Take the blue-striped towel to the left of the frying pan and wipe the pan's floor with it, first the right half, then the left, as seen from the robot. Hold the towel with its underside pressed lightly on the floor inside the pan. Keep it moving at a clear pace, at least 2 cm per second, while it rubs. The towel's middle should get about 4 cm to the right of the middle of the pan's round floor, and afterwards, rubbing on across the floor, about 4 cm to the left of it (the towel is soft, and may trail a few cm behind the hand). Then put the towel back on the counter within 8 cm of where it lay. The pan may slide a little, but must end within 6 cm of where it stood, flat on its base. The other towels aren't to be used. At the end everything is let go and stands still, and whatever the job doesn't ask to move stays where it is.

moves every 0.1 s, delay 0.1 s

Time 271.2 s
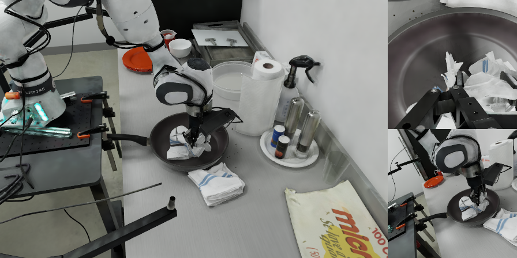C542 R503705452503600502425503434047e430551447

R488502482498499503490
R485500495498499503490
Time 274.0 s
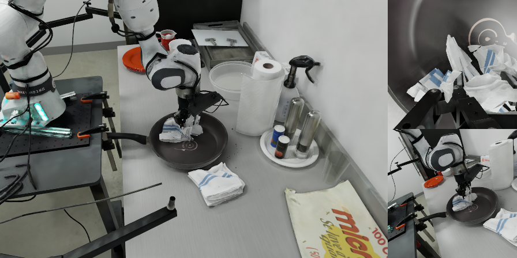C542 R492707483500600504425502433047e432549461

R492494499496500500490
R493494497496501500490
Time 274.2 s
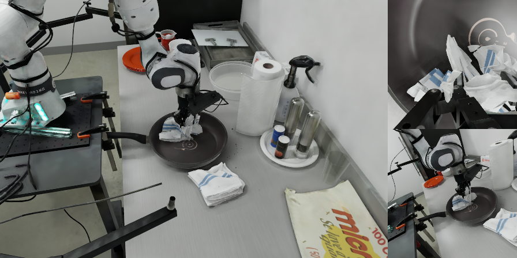C542 R491707484500600504426502433047e432549462

R493494497496501500490
R500500500500500500490
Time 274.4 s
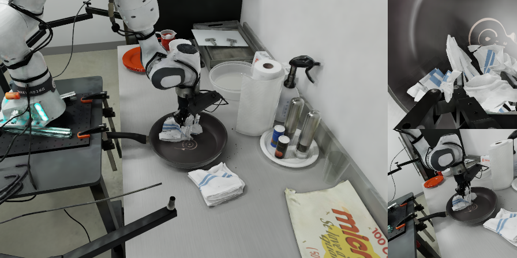C542 R491707484500600503426502433047e432549462

hold
hold
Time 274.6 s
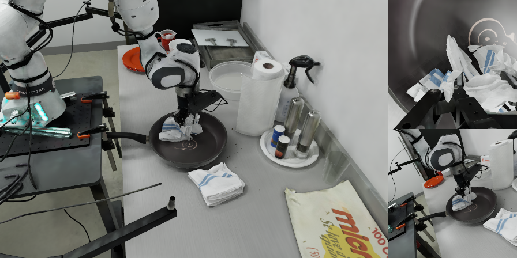C542 R491707484500600503426502433047e432549462

hold
hold
hold
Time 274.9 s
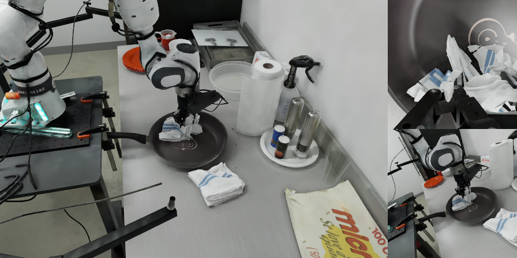C542 R491707484500600503426502433047e432549462

hold
hold
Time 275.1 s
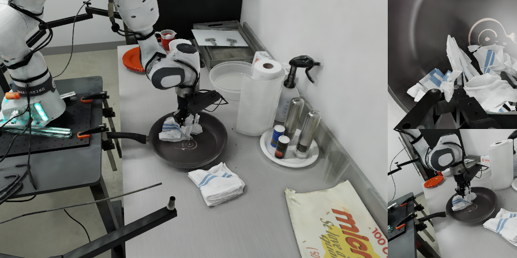C542 R491707484500600504426503433047e432549461

hold
hold
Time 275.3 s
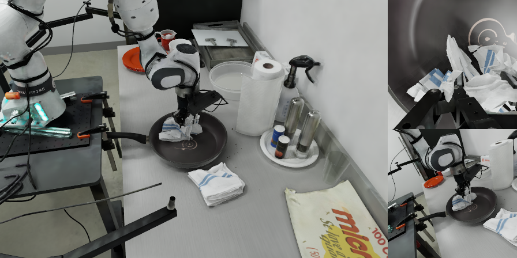C542 R491707484500600504426503433047e432549461

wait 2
R501485500
R501470500
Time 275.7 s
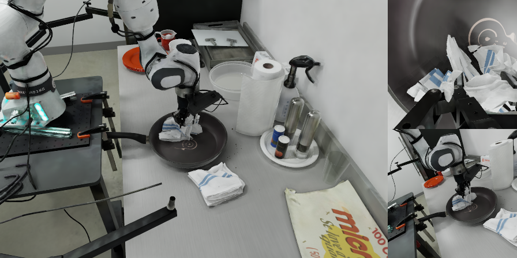C542 R491707484500600504426503433047e431549460

R500451500499503500490
R499436497498505500490
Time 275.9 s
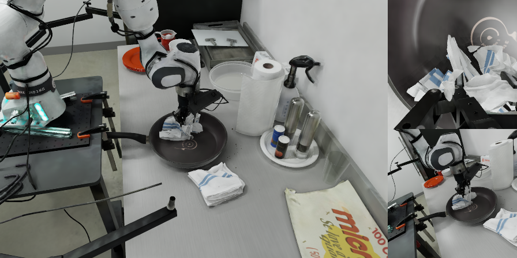C542 R492703485501600505425504434047e430547460

R495429496498513501490
R491427497498519502490
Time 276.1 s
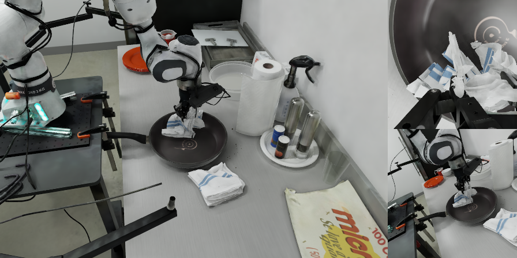C542 R494695486501600505423504437047e426542459

R487433507498524502490
R484440516498526502490
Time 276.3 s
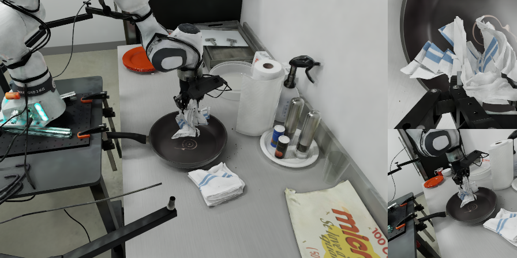C542 R494686486501600504416503446047e421536461

R482454528498526502490
R481466537498526502490
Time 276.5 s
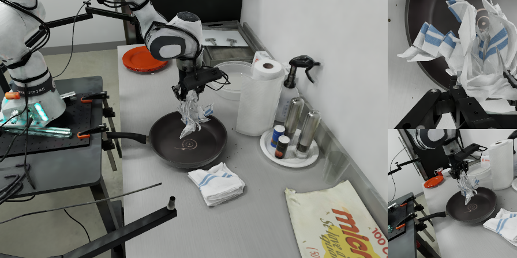C542 R493679490501600504410503457047e417532463

R483477531499520501490
R484485532499520501490
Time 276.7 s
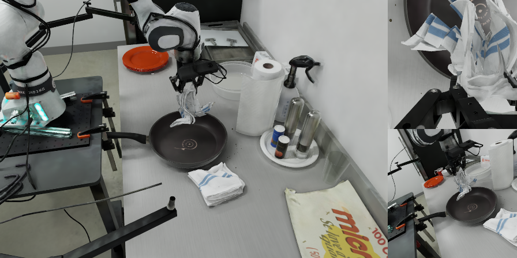C542 R491676497501600503405502468047e414529466

R486489532499521501490
R489491524499518501490
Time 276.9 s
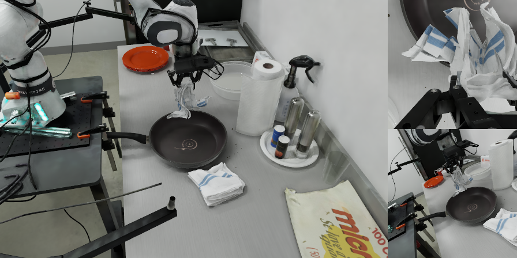C542 R489676503501600503403502477047e414529469

R490491528498519501490
R491491532498521501490
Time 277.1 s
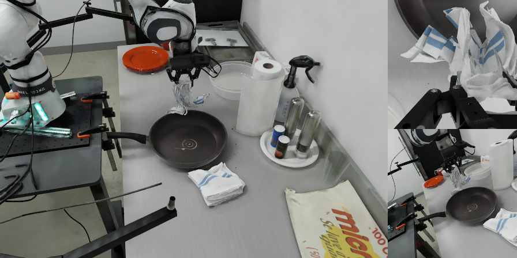C542 R487676508501600503401501485047e413529471

R493490526498518500490
R493490530499519500490
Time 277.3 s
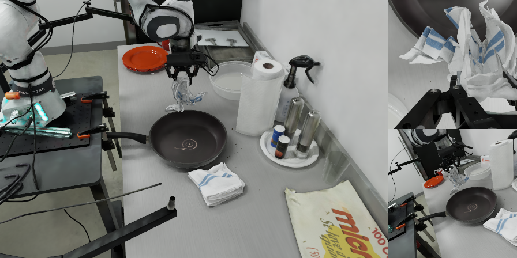C542 R485676513501600502400501495047e413529474

R495489533499522500490
R497489526499518500490
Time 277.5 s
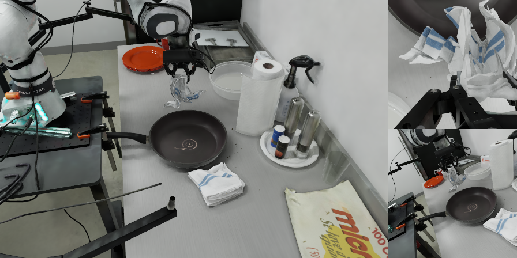C542 R484676518501600502400500504047e413529477

R497490530499519500490
R497491534499521501490
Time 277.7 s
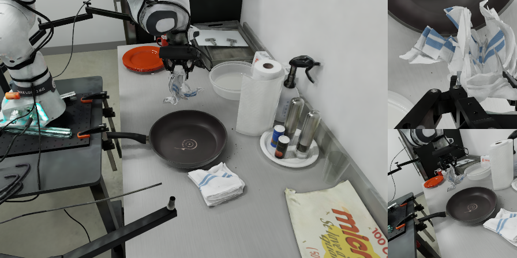C542 R483675523501600502401501513047e412529479

R498492527499518501490
R497493532499519501490
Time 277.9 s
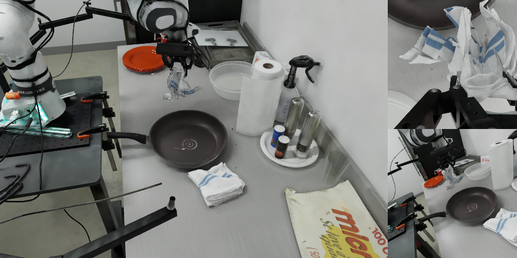C542 R481675529501600502403501522047e412529482

R497494536499521501490
R499496529499518501490
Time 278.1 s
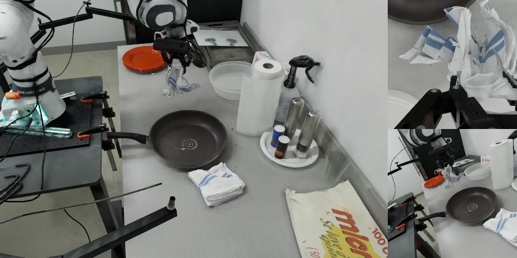C542 R480674534501600501405501531047e411529484

R498500533499519501490
R498504536498522502490
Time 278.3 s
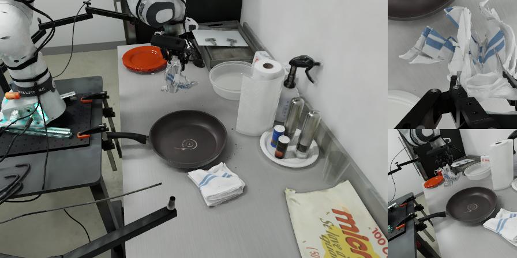C542 R479674539501600501408501539047e411529487

R500504529498518502490
R500514528499519501490
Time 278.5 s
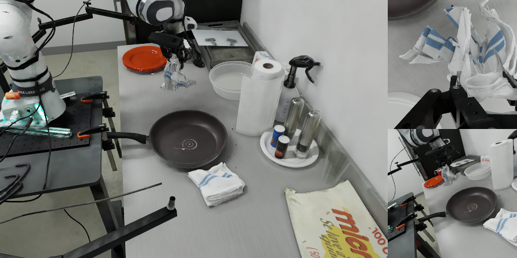C542 R478676544501600500412500548047e412531490

R501523526499522501490
R503522519499518501490
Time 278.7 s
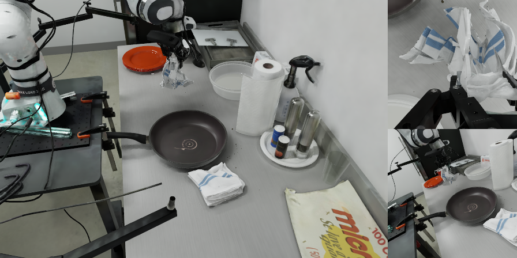C542 R476678548500600500417500556047e413533493

R505530515500519500490
R508535511500520500490
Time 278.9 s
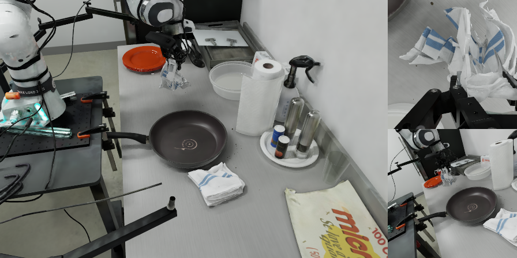C542 R475682550499600499423500563047e415535496

R510529507500517499490
R510530505501511499490
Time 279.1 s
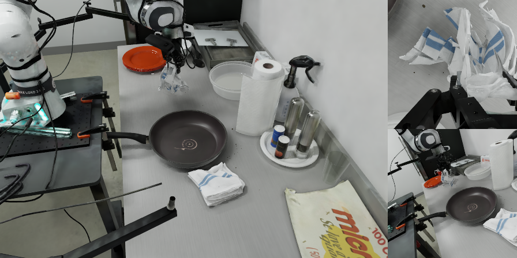C542 R475688551498600498429500570047e417538498

R511528505501506498490
R511525504501503498490
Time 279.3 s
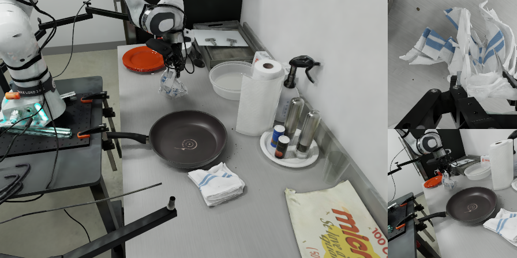C542 R475693551498600499431499573047e419541500

R511520503500502498490
R510516503
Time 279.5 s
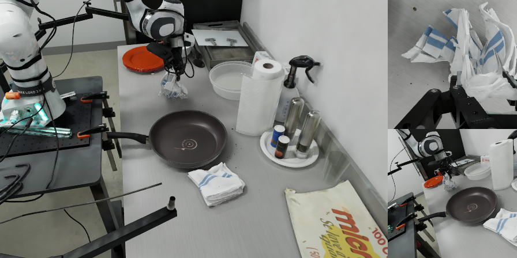C542 R475697551497600499432499573047e420544501

R510513503
R509511503
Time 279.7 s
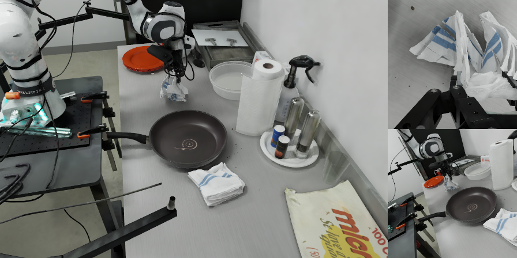C542 R475699552497600499432499573047e421546502

R509512500
R509512498
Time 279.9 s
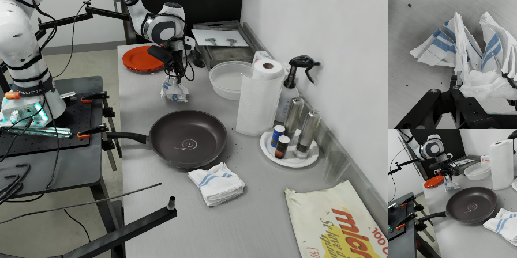C542 R475700553498600500432499573047e422547502

R509513497
R509513496
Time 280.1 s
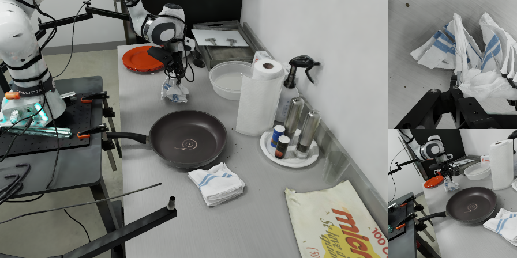C542 R475701553497600499432499573047e422548503

R510512497
R510510496
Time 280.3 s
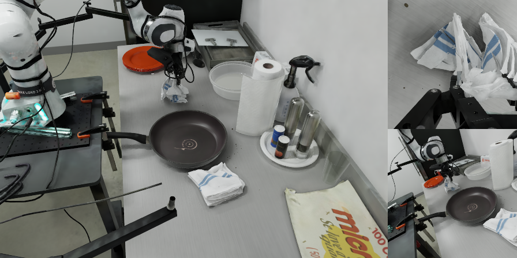C542 R475702553497600499432499573047e423548503

R510508497
R510508497
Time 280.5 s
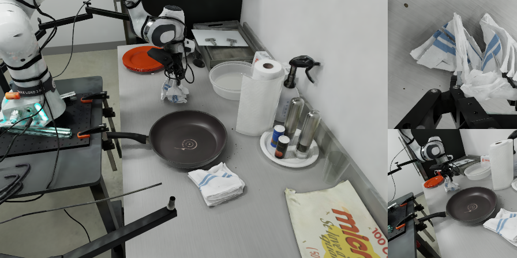C542 R475702553497600499432499573047e423548503

R510508497
R510508497
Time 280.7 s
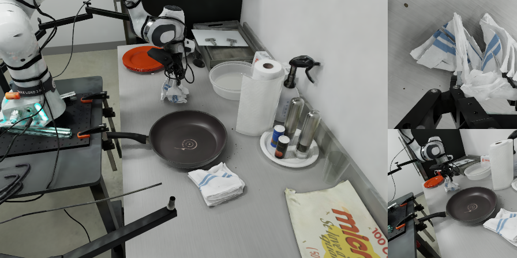C542 R475702553497600500432499573047e423548503

R510508497
R510508497
R510508496
R510508496
R509508496500501498540
R509508496500501498540
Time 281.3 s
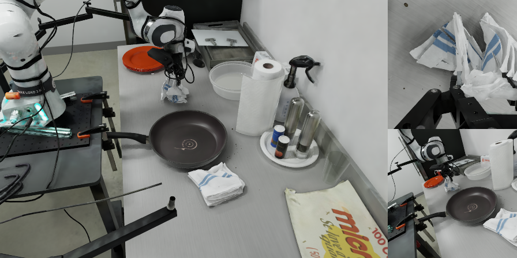C542 R475702553497600500432499573047e423548503

R509507496500501498540
R509507498500501498534
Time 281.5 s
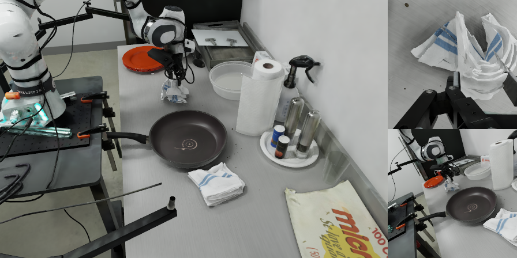C542 R476703552498600499432499574063e423549503

R507503501500500498526
R504501503500500499517
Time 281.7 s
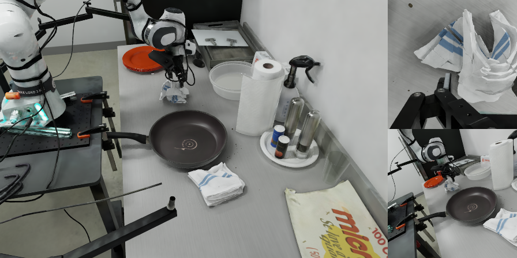C542 R477704551499600499433500574080e423550504

R501498504500499499508
R501496502
